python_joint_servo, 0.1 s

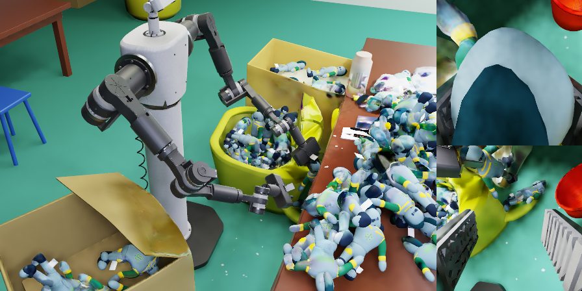R joints -41 80 9 -45 122 29 -39, 599 -19 490, 24 77 -59, 60 -59 -53, 46. L joints -108 -82 135 -68 7 52 -11, 673 325 398, 55 0 -83, -52 -78 -34, 45. Camera 824 -1538 1767, -28 78 -56, 94 34 0
right.servo_j([-0.715, 1.404, 0.153, -0.792, 2.125, 0.512, -0.686])
right.gripper.move(0.046)
left.servo_j([-1.886, -1.430, 2.357, -1.186, 0.119, 0.905, -0.199])
left.gripper.move(0.045)

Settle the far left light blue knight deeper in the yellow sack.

right.gripper.move(0.044)
left.servo_j([-1.887, -1.428, 2.349, -1.177, 0.127, 0.891, -0.203])
left.gripper.move(0.000)
